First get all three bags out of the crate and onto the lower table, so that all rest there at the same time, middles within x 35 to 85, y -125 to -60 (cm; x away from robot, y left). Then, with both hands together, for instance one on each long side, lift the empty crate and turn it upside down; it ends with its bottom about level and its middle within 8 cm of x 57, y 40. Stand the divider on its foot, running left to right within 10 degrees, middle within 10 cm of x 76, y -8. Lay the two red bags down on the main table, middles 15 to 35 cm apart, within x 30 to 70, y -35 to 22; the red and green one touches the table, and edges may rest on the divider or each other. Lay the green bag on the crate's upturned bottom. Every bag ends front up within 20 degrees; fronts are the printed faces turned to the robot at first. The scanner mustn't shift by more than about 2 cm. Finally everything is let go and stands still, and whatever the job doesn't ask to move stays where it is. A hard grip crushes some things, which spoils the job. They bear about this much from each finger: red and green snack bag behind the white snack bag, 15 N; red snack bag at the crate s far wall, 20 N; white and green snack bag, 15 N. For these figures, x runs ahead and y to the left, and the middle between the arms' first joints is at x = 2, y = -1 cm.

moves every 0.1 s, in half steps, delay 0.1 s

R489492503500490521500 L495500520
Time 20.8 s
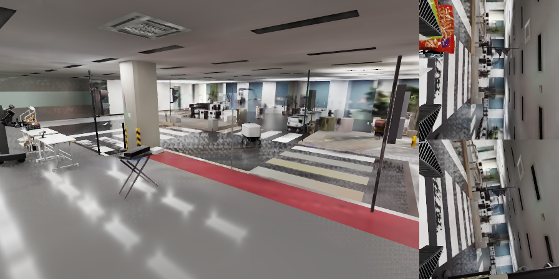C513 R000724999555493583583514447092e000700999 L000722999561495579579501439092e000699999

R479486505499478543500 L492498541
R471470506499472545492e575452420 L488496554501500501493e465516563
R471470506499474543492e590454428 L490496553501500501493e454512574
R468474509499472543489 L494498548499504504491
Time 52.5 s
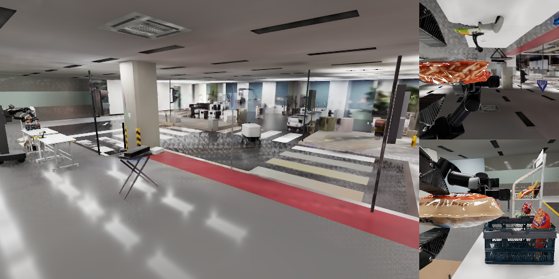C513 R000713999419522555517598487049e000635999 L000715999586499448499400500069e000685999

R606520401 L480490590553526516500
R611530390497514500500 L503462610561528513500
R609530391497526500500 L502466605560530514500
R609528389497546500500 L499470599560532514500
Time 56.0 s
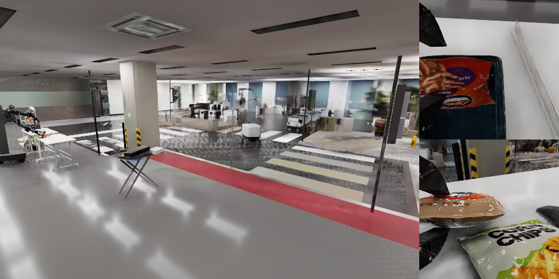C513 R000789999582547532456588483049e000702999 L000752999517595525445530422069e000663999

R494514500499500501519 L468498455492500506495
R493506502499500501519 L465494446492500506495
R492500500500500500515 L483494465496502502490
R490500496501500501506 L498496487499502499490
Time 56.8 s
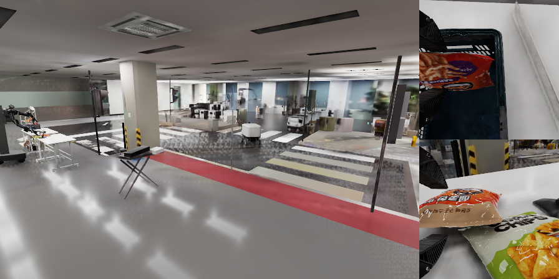C513 R000788999581549531454587483067e000703999 L000752999514597520444524421051e000661999

R456434465 L500500500500500500490
R463414472e435480420 L500500500500500500490
R460388502504478496500e449462416 L500500500500500500490
R451380518508462494500 L500500500500500500490
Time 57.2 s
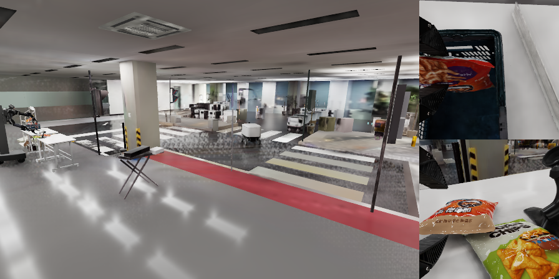C513 R000772999580548537456588481067e000697999 L000751999514597520444524421041e000661999

R443384521507458493500 L500478500500500500490
R433390526507458493500 L500456500500500500490
R415406528508456494500 L502406504501500499495e479478502
R405416530508456494500 L504370504501500499495e476466503
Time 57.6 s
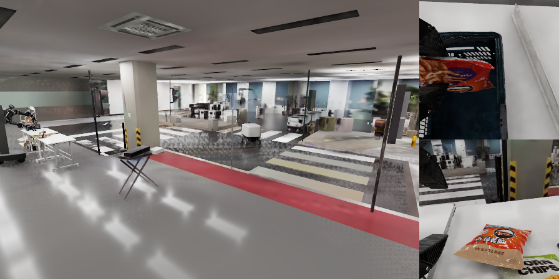C513 R000749999566540564468591475067e000685999 L000743999512597519443522421039e000657999

R395430532507458495505 L512342508503500494495
R391434534508458494505 L512332505503500497505
R389442537508456494505 L510338501
R389446537507456495500 L514348494
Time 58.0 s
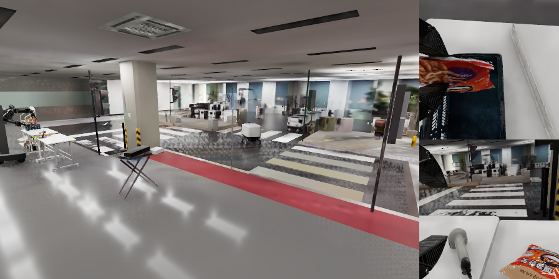C513 R000735999544533584480594473071e000674999 L000712999513597519444523420039e000649999

R389448545507456495500 L519396461491492495500
R391450552508456494500e501484493 L526436432478486491500
R394454563508456494500e508492500 L534470412458478489500
R397454572510458492500 L533476413448470488500
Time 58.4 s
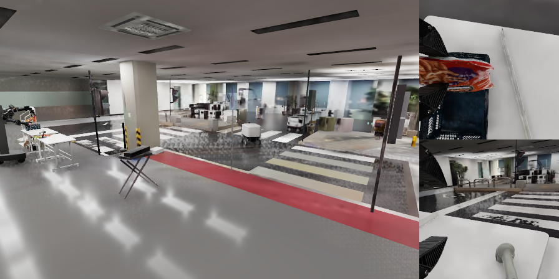C513 R000727999520528594491596473072e000670999 L000698999515599507451513414039e000644999

R401456583511456494500 L533488416447466487500
R402462587510456495500 L531500418446466486500
R407468594508454494500 L528516415444466487500
R407470599510454495500 L528520415444466487500
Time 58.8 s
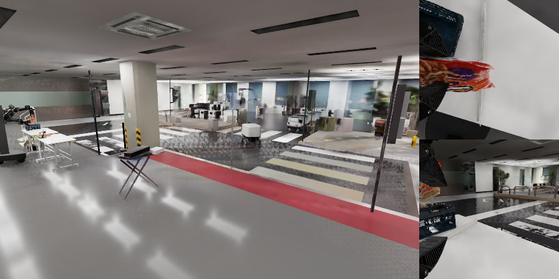C513 R000718999487521597504598479072e000669999 L000697999529590468476474406039e000646999

R409472601510454495500 L530524416444466487500
R408474598510454495500 L529526418443466489500e493542496
R411474598511456494500 L529528418441466487500e487554491
R413476593510458495500 L525528422444466487500
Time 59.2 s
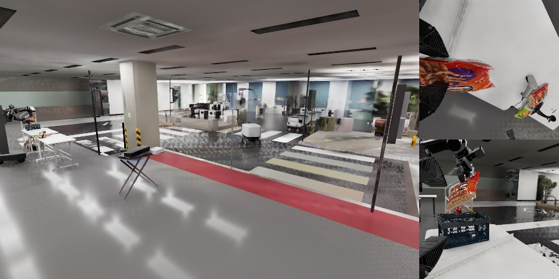C513 R000712999458515589513599490072e000668999 L000702999548567443494438422039e000656999

R442486555504472496500 L513518455469480493500
R462492536501480496500 L515516454466480493500
R460492542504480498500 L526516432451470488500
R476492529504486498500 L523538418441466487500e468608449
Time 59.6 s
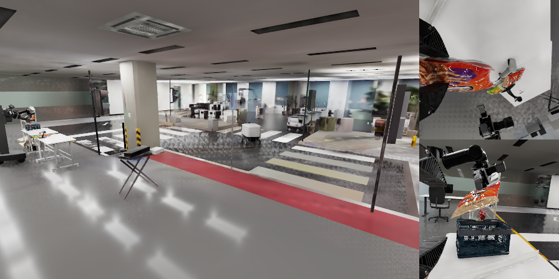C513 R000710999444514582517598494072e000665999 L000706999560549437501420440039e000668999

R494492513 L523532424440464486500e460610434
L525536428439462487500
L522542422437462489500
L513540439453472492500
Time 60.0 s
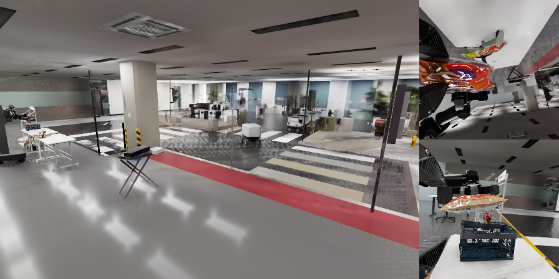C513 R000709999441513580517598497072e000669999 L000711999579515441502402479039e000689999

L508528453466480493500e449530446
L506508478483490495500e466504480
L498510485
L500498497
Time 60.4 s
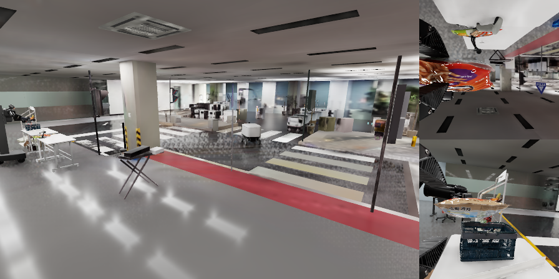C513 R000709999441513580517598497072e000669999 L000717999586501449501400500038e000697999

L501494501
L501496501
hold
hold
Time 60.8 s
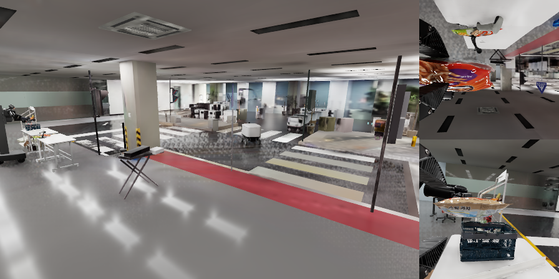C513 R000709999441513580517598497072e000669999 L000716999586500449500400500038e000697999

hold
R469492534494502489500
R437484567489502479500
R420486579498498487500
R430504583
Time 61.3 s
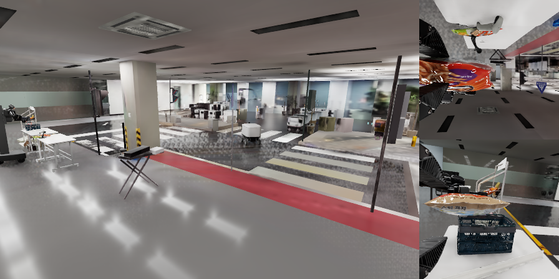C513 R000709999444523580527596491072e000674999 L000716999586500449500400500038e000697999

R445512569501500501495
R460506556501500501495
R476506535501500499490
R485504522500500500490
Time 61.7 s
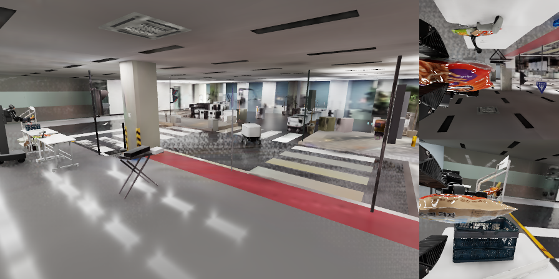C513 R000711999443522579526596492067e000686999 L000716999586500449500400500038e000697999

R496502510500500500490
R502500504500500500490
R501500501500500500490
R500500500500500500490
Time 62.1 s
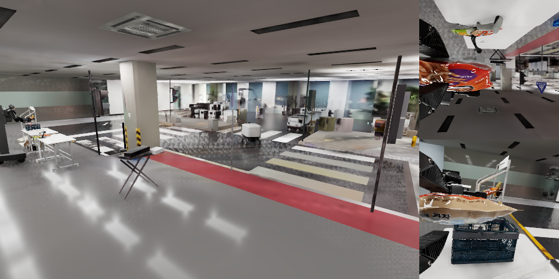C513 R000711999443522579526596492054e000688999 L000716999586500449500400500038e000697999

R500500500500500500490
R500500500500500500490
R500500500500500500490
R500500500500500500490
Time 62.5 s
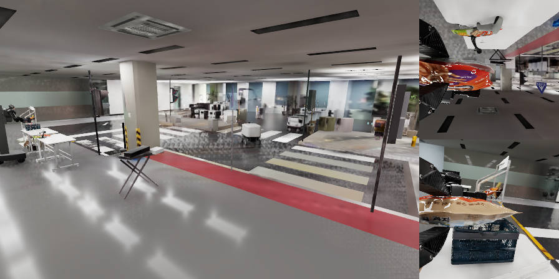C513 R000711999443522579526596492045e000688999 L000716999586500449500400500038e000697999

R500500500500500500490
R500500500500500500490
R499500499500500500490
R499500499500500500495
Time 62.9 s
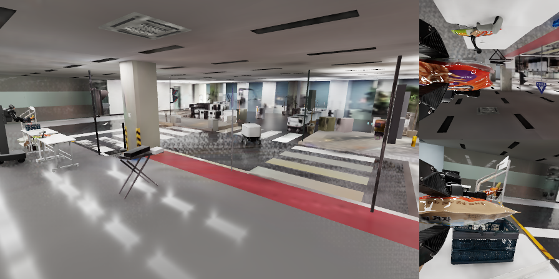C513 R000712999443522579526596492042e000688999 L000716999586500449500400500038e000697999

R500500500500500500495
R500500500500500500495
R500500500500500500505
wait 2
L500500500500500500532
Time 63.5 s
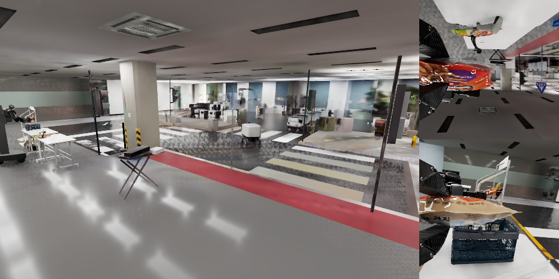C513 R000711999443522579526596492042e000688999 L000716999586500449500400500038e000697999

L500500500500500500532
L500504500500498500524
L499504501500498500509
L499504501
